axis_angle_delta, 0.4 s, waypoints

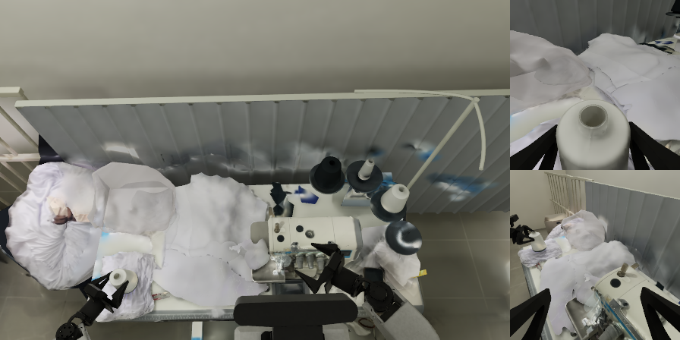R 351 -84 236, 56 80 -23, 82 -57 1, 89. L 362 528 9, 84 -49 -22, -51 -86 -1, 64. Camera 66 53 1250, 49 0 -87, -2 -100 -1

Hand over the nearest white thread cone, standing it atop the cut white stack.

right position: 0.0 0.0 0.0; rotation: -0.64 -0.56 -0.52 0.1; gripper: 9.0
left position: -0.1 -0.1 -0.5; rotation: -0.05 0.99 0.09 0.5; gripper: 9.0
